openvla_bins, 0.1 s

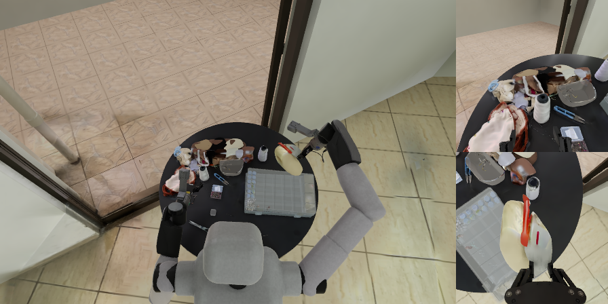R 354 11 1267, -17 34 93, 67 -65 36, 23. L -177 150 1326, 13 -40 91, 99 12 -9, 70. Camera 1327, -1 -53 -85

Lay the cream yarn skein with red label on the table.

129 125 131 129 135 140 0 128 128 128 128 128 128 255
